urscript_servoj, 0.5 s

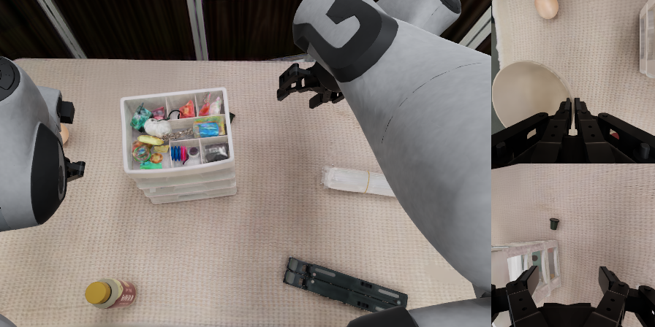R joints 78 13 -74 -128 50 127 -75, 537 -122 216, 7 43 -90, 4 -90 -43, 70. L joints 41 -39 -37 -161 -9 131 -32, 345 331 240, 1 28 -96, 3 -96 -28, 4. Camera 147 -21 841, 36 1 -93, 2 -100 0
servoj([1.3565, 0.2343, -1.2854, -2.2378, 0.8765, 2.2198, -1.3018]) # right
rq_move(45) # right
servoj([0.7126, -0.6791, -0.6541, -2.8023, -0.1507, 2.2806, -0.5625]) # left
rq_move(243) # left

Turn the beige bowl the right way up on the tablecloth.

servoj([1.2946, 0.2939, -1.2399, -2.2207, 0.9279, 2.1889, -1.3477]) # right
rq_move(46) # right
servoj([1.1039, -0.0891, -0.9492, -2.6633, 0.3403, 2.6151, -0.9723]) # left
rq_move(255) # left
